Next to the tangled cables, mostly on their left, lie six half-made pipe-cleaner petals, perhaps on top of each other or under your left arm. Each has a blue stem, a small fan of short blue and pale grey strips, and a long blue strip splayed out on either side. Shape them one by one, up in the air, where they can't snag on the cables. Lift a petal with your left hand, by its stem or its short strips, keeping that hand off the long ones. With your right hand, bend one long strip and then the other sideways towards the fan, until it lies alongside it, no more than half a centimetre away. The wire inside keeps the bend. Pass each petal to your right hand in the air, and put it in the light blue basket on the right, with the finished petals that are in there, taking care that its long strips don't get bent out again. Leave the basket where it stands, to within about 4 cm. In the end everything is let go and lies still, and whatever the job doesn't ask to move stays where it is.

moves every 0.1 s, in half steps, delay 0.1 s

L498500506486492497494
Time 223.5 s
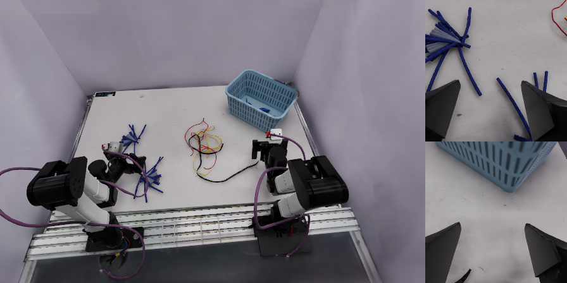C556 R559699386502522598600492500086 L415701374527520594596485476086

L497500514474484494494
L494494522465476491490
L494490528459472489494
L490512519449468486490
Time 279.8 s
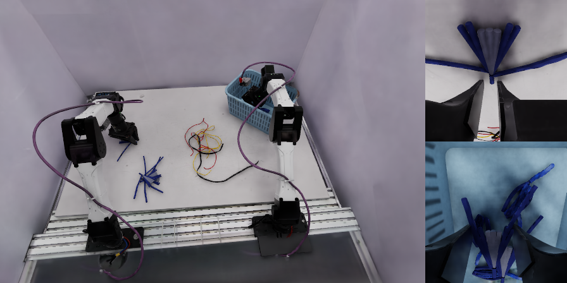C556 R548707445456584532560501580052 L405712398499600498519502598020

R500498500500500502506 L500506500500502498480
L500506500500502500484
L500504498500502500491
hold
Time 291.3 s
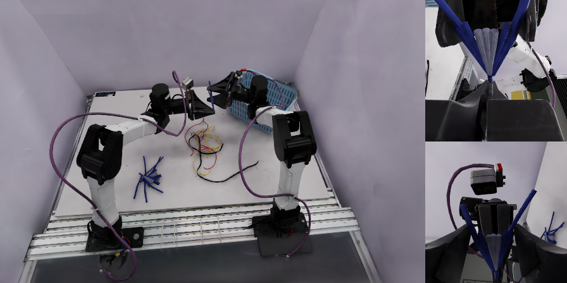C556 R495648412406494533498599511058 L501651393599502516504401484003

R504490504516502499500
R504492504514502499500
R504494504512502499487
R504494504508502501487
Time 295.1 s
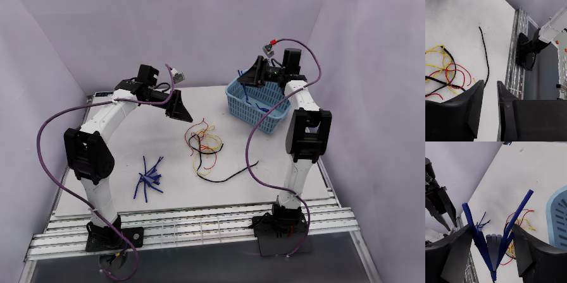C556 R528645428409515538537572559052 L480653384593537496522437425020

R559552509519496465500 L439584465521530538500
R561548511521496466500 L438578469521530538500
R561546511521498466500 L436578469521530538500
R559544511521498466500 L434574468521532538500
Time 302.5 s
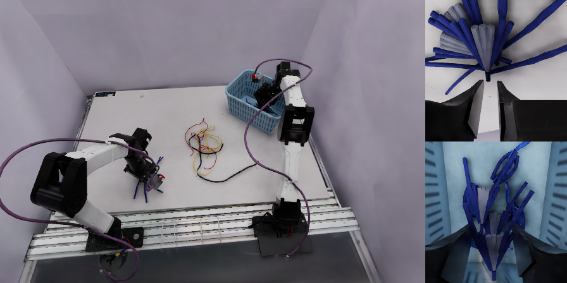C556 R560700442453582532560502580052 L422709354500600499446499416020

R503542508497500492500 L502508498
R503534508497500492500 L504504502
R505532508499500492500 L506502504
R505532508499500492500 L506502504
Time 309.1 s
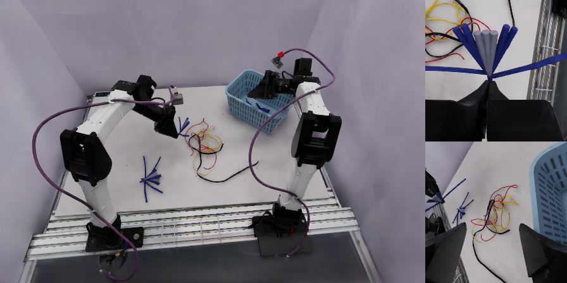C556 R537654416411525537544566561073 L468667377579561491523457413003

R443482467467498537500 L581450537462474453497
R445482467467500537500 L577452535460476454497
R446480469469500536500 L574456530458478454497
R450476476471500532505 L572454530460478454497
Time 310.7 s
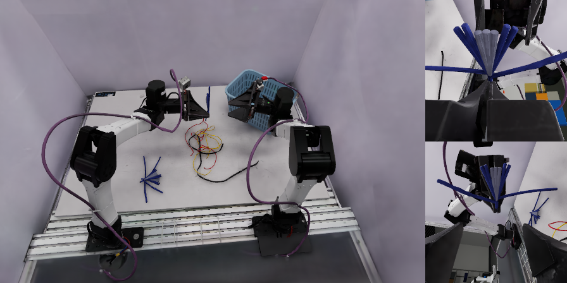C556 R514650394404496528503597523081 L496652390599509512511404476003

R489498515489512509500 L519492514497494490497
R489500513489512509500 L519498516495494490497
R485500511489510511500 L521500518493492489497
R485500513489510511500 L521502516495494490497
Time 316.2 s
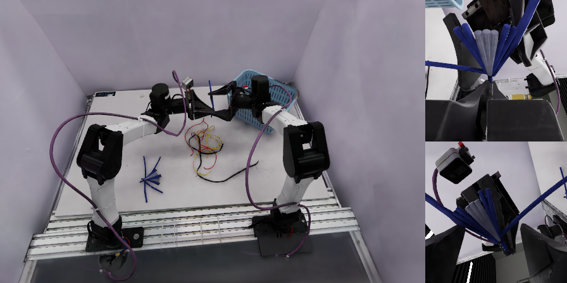C556 R497651400406519529507592461075 L501651393599501516504402483003

R499486536548502508500
R499482538553502508493
R499478536559502509493
R500480526549502508495
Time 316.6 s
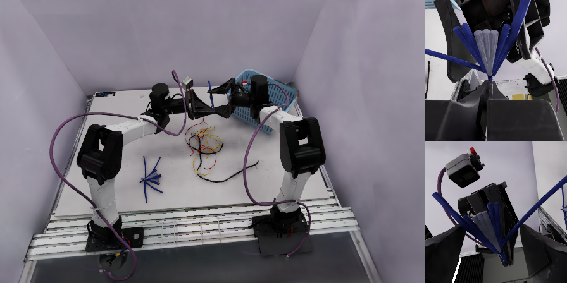C556 R496651404406513531504596473073 L501651393599501517504402483003

R502480526548502506495 L498498498
R502478522544502506495 L498498496
R502478524546502506500 L498498496
R502480518536502505500 L498498496
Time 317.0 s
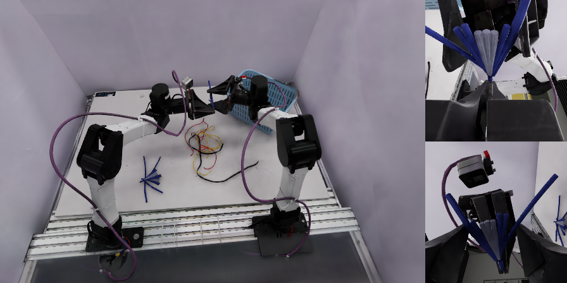C556 R495650408405503532501600493065 L501651393598501517504401484003

R502480518536504503494
R504480520536504503494
R502478524540504505495
R504482522536504505500
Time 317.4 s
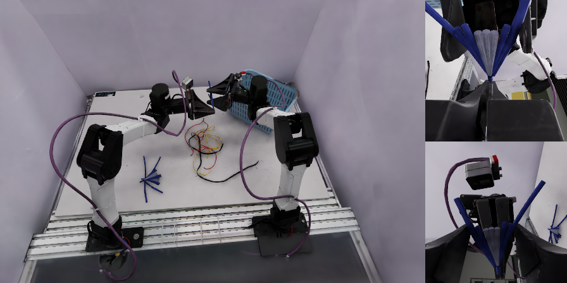C556 R495648410405497531499600505059 L501651393599501517504401484003

R505486516528504502495
R507486511520504502495
R507488509516504501500
R507492509512504501500
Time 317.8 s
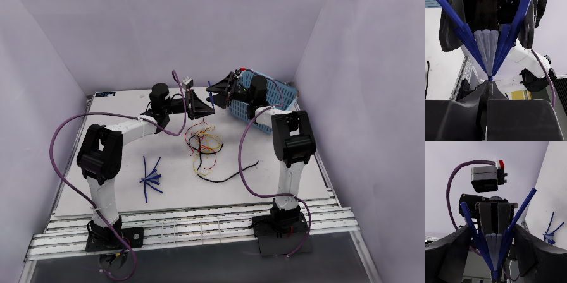C556 R494647411405493531497599514055 L501651393599501516504401483003

R507492509512504501500
R507492509510504501500
R505494506508504501491
R505496506504504500491
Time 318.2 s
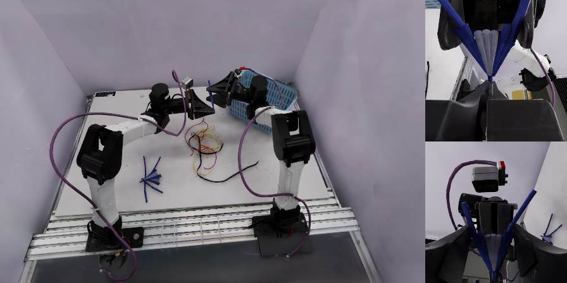C556 R494647411405491530497598518054 L501650393599501516504402483003

R505496506502504500492
R505498506502504500494
R505498506502504500494
R506498504502504500494
R504498504502504500504
R504498504
R504498504
R504498504
R504498504
R504498504
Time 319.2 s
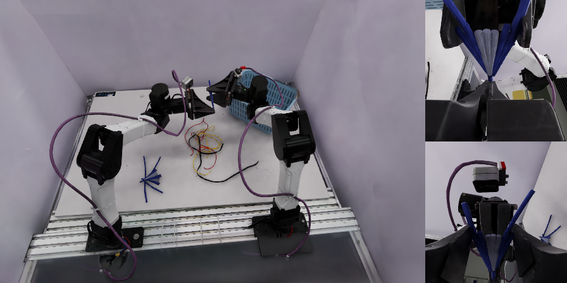C556 R494647412405491530497598519052 L501650393599501517504402482003

R502498504
R502498504
R502498504
R502498502
R502500502
L500502498498500502518
L500502498498500502518
L500502498498500502516
R487500483496490500500 L502502502
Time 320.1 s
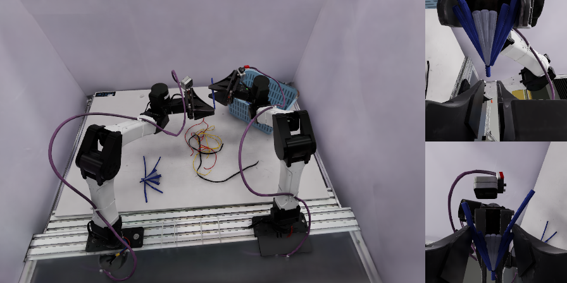C556 R497646415408490537498598521052 L500650392599501517504402483019

R478502472496484500500 L503508506
R478502470496484500500 L503510506
R480502472496486500500 L503508506
R515502485498488496500 L476512500502500504500
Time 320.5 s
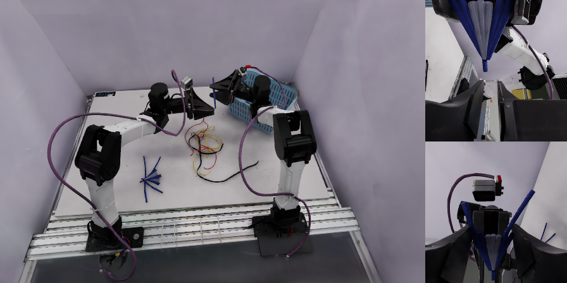C556 R497646415407490537498598521052 L500649392599501516504402483020

R552502500500492494500 L449516492503502506500
R558502507502498494500 L449514490503502506500
R572502522511500485500 L436518479509508517500
R578504529522500474500 L434520468516516527500
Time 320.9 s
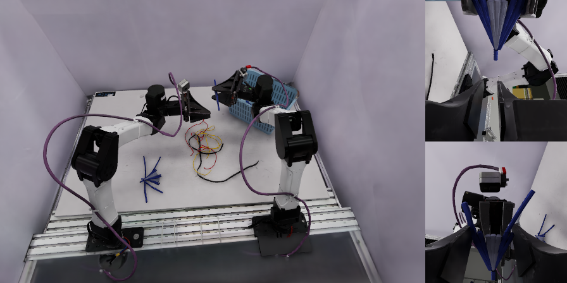C556 R501647413406492532499598521052 L495653391599505516507402484020

R558500523522498476500 L449522466512518525500
R562506525527500470500 L445532461513520531500
R562516523529498466500 L443538461515524535500
R570516526533498461500 L434542454517526542500
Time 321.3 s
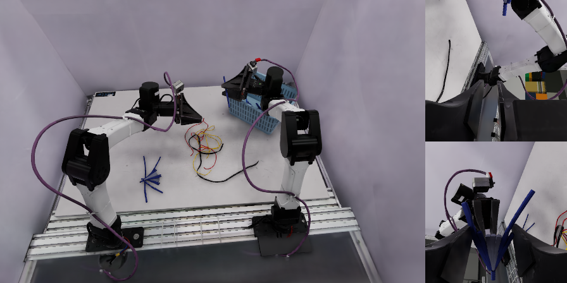C556 R510647418405499532510594532052 L488656387598518511520404478020

R576516528538498457500 L426542448518528546500
R580528527536500457500 L423550439514530547500
R576540524532498454500 L423560437512530549500
R576556522526496456500 L423568439510528551500
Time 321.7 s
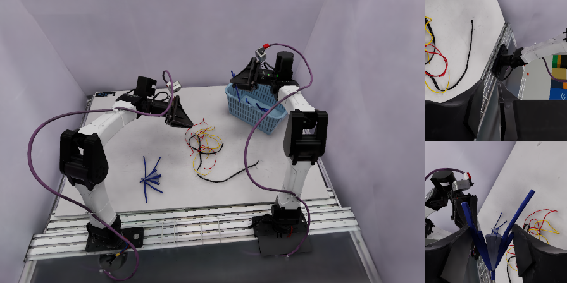C556 R520643424407510534528580553052 L479659382593537503535414464020

R576566524524498456500 L420578445508528553500
R578570523522498456500 L420582449505526555500
R581566521522500454500 L421578455507526555500
R580556523526500454500 L421572457507526555500
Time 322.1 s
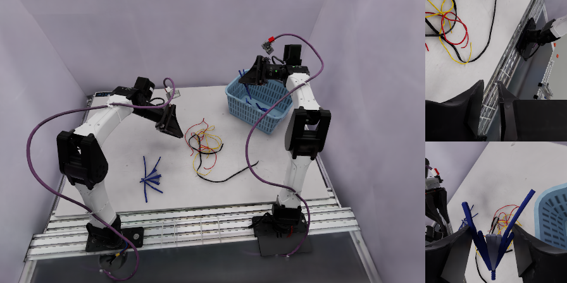C556 R530646429410523537542562566052 L469666374582558496549427452020

R581554521526500454500 L421566459510526553500
R581552521526500454500 L421560459512526553500
R582550525528500454500 L421556457512526551500
R584556525526498454500 L418552453514526553500
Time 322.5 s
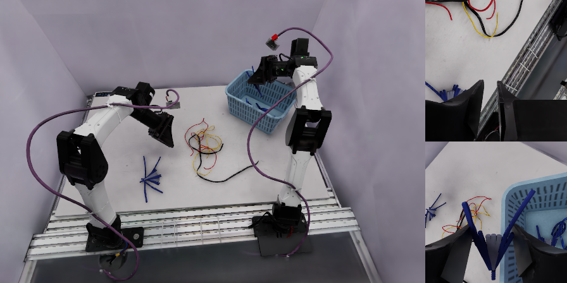C556 R540649434416534542554538575052 L459675369564576492559444442020

R584562527524498452500 L422546451514526551500
R580578527518498449500 L424544452516528551500
R574594524512498449500 L424546454514528551500
R557606517500498452500 L421548457514526551500
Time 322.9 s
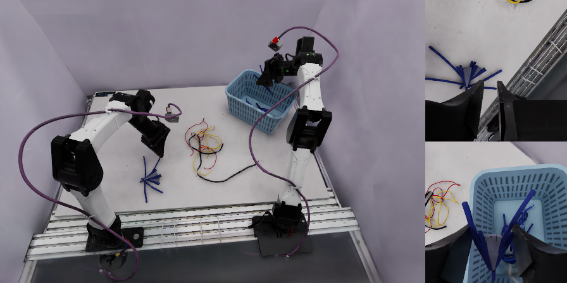C556 R550654438425545548559513580052 L449681362543590491563463432020

R545612514494498455500 L423548463516524551500
R530612506485498461500 L426546470516524548500
R520608502481500466500 L430544476518522544500
R506602497478498472500 L437542483517520538500
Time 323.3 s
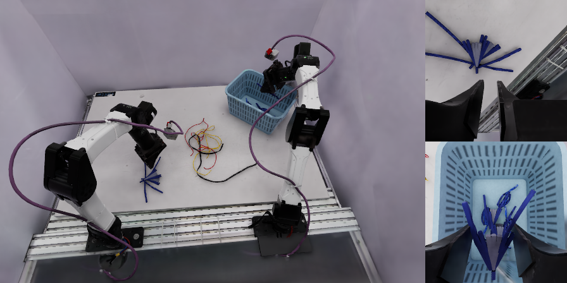C556 R557665441435558549561501580052 L440687355523597492561479424020

R499596494478498474500 L441542485515516533500
R501590492478500478500 L451540490512512527500
R503584492480500478500 L456540492510510521500
R505580490480500480500 L464538495509508517500
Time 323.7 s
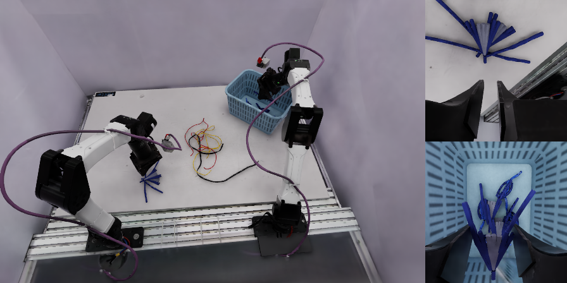C556 R556678442444570543560499580052 L431694350506600497556494418020

R505576490479500482500 L470534496507506513500
R505562488483500489500 L478524500505504508500
R505552490485500491500 L482522502503502506500
R505542490487500491500 L484520503
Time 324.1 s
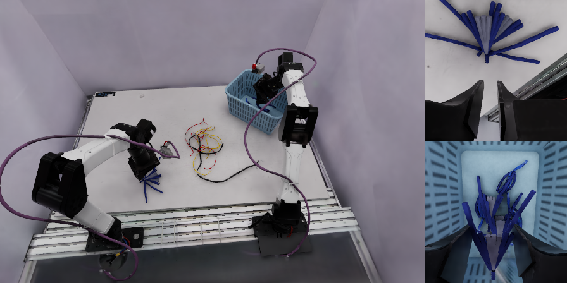C556 R555685442449577539560499580052 L428699348501600499554498416020

R505544490487500491500 L484522499
R501540490486500495500 L486516499
R501540488486498495500 L484514499
R501538488488498495500 L484514499
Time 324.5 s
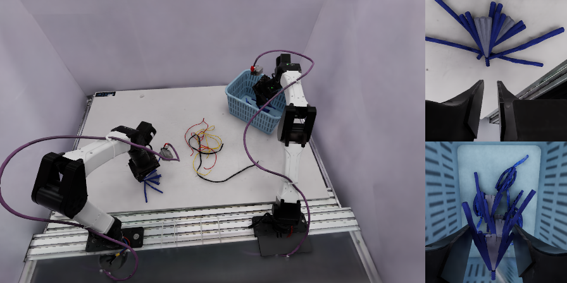C556 R556688442452579538560499580052 L427701348501600499553499415020

R501538490489498493500 L482518497
R501538488488498495500 L482518495
R501536488488498495500 L486514497
R501532488488500497500 L488508499
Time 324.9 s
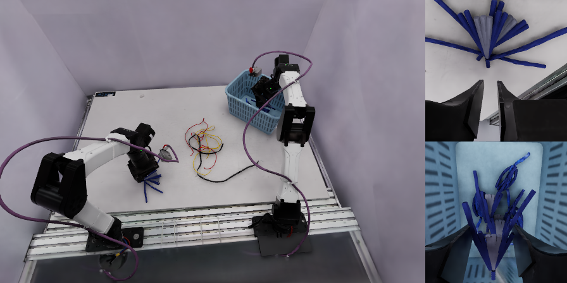C556 R556690442454581537560498580052 L426703347501600500553499415020

R503528488490500499500 L490504501
R501526488490500499500 L490504499
R501526488490498499500 L490504499
R501524488490500499500 L490504499
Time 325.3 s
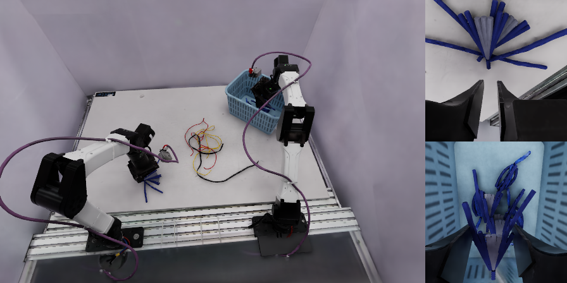C556 R556691442455581536560498580052 L426704347501600500553500415020

R501520490492500499500 L490504497
R500506494 L492504497
R500494500 L496502498
R500494500
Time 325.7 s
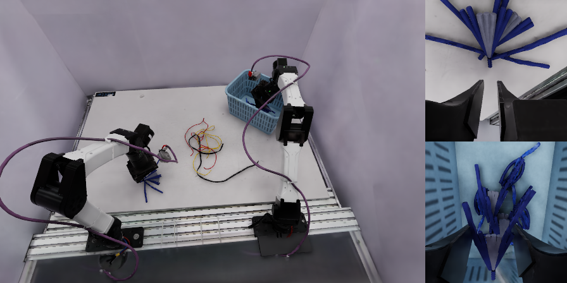C556 R556695440455583532560502580052 L425704347500600500553500416020

R500494502
R500494502
R500494502
R500494502
R500494502
R500494502
R500494502
R500494502
R500494502
R500494502
R500494502
R500494502
R500494502
R500494502
R500494502
R498506502500500498500 L500510502
R496516502498500496500 L498518504
R496526502497500494500 L498524504
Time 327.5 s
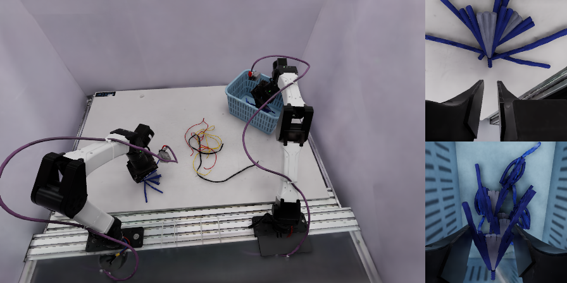C556 R556695440455583532560502580051 L425704347499600499553500415020

R496534500495500494500 L498530506
R498544498493500493500 L496530504
R500552496491502493500 L498530502
R502552494489502493500 L498522502
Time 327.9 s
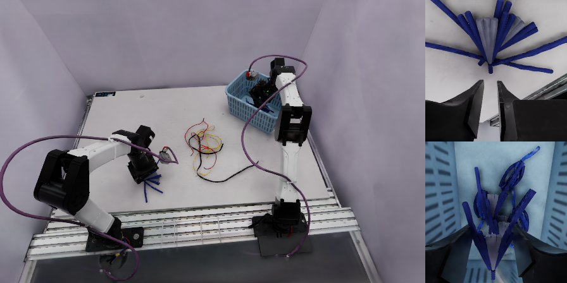C556 R555695441457584533560499580051 L424707348499600498553499415020

R503558492486502495500 L498520502
R501560490486502495500 L498518502
R501564490486502495500 L498518500
R501566492486502495500 L500518498
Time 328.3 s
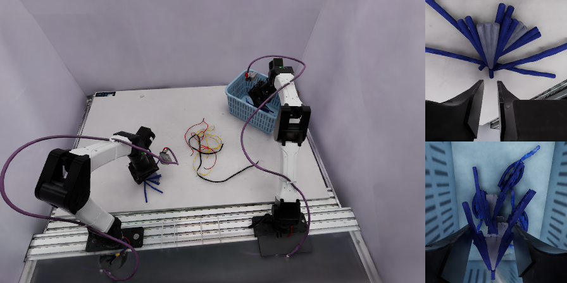C556 R555696441459585533560497580051 L424709348499600499553500415020

R501568490484502495500 L502516496
R501568490484502495500 L502514496
R503564490484502497500 L502514496
R503556490486502499500 L500512496
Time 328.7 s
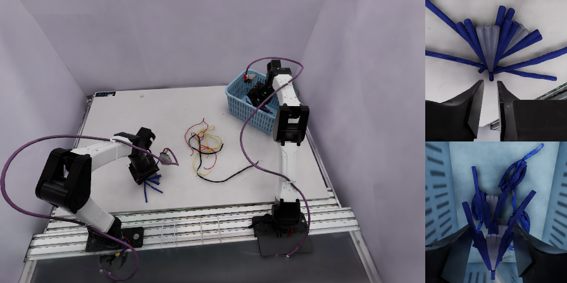C556 R554699441461586532559497580051 L424710348499600499553500415020

R503546492488502499500 L500510496
R503540492490502499500 L500510496
R503538492490502499500 L500510496
R503540492490502499500 L500508496
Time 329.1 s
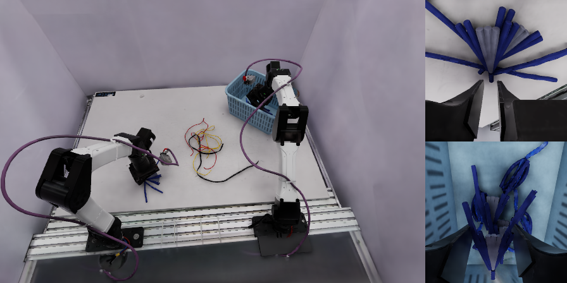C556 R554701441461587531559498580051 L424711348499600499553500415020

R503536492490502499500
R502528494492502499500
R500512496
hold
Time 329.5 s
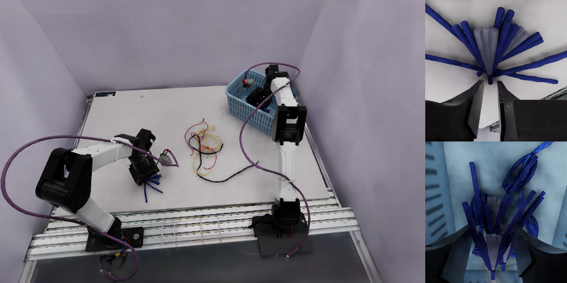C556 R554706440462588527560501580051 L424712348499600500553500415020

R500490498
R500490498
R500490498
R500490500
R500490500
R500490500
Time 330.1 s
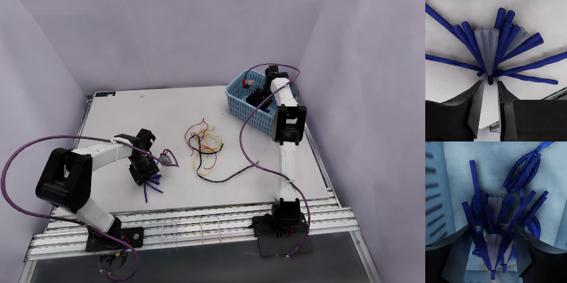C556 R555707440462589526560502580051 L424712348499600500554500416020

R500492502
R500494502
R500494502
R500494502
R500494502
R500494502
R500494502
R500494502
R500494502
R500494502502500500514 L500500500500502500495
R500494502502500500508 L500502500500502500495
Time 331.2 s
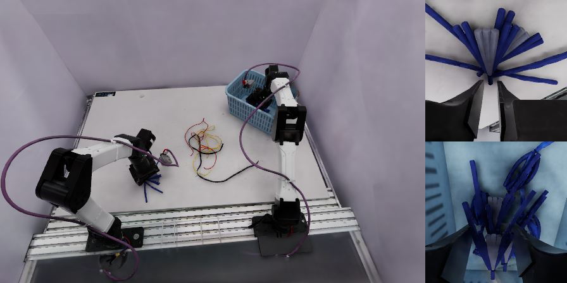C556 R554707440462589526560502580052 L424712348499600500554500416020

R500496502502500500506 L500502500500502500480
R500496500 L500502500500502500484
R500496500 L500500502500500500491
hold
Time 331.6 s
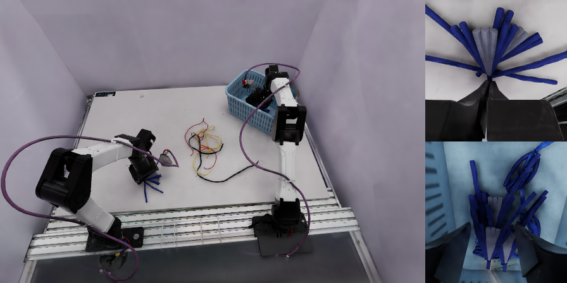C556 R554706440462589526560502580060 L424712347499600499554500416003

hold
R500506498
R502480496501500506500 L500470502
R506452497507500513500 L500438502500500496497
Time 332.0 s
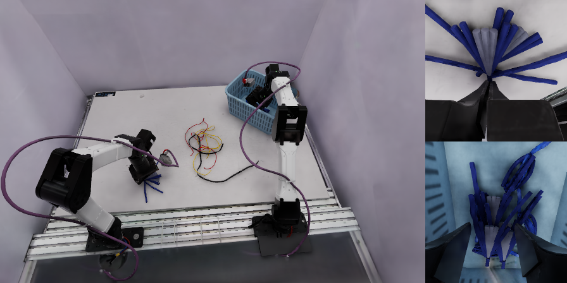C556 R554705440462588528560500580060 L424712347499600499554500416003

R510406497514500523500 L505394506497494486497
R508370495521498534500 L511358511496488474497
R514350495527500542500 L535358519491482461497
R515346493528498547500 L553376514484480454497
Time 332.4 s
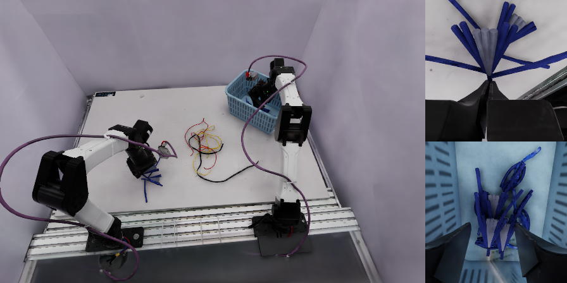C556 R555692441455582535560499580060 L426699351505600501556498417003

R505366488524496546500 L568412506478482454497
R495390488520494544500 L572440502474482456497
R489412491515494541500 L568458502473480458497
R477422484508496545500 L573454512476476456497
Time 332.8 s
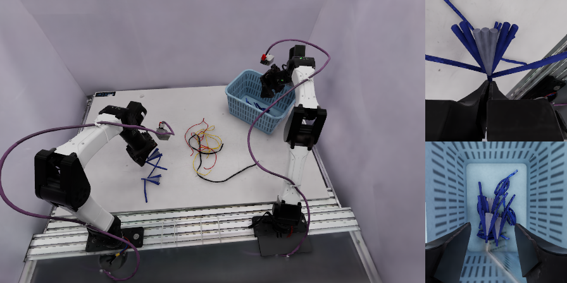C556 R558670440442566547561498579060 L434686356523597496559483421003

R470424475502498550500 L580448525478474452497
R472438476501498542500 L568452524483478458497
R464444469494498544500 L572452524484476456497
R459452464488498545500 L576448524482476454497
